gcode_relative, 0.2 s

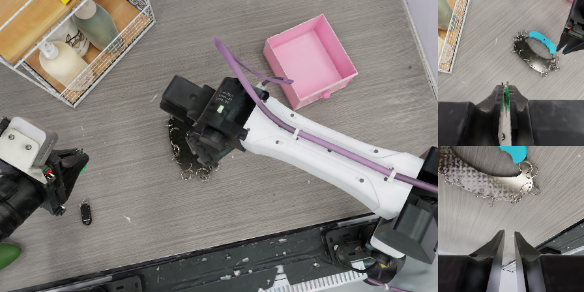R 251 19 127, 5 8 -100, -90 -43 -8, 16. L 260 201 278, 63 -58 -52, -67 -74 0, 4. Camera 141 5 764, 18 -4 -98, -22 -98 0

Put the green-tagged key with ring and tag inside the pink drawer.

T1 G91 G1 X-3.4 Y-21.5 Z13.6 A0.1 B-1.8 C0.0 S16.6
T2 G91 G1 X1.1 Y-4.0 Z-0.2 A0.0 B0.2 C0.0 S0.0
